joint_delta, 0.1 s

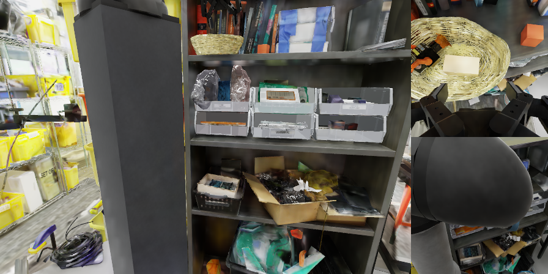R joints -184 -87 142 -172 -78 -21, 455 152 96, 45 17 -87, 34 -94 -1, 85. Camera -192 -392 -101, 69 67 -28, 70 -71 0

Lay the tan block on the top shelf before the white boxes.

R569527461509461568501
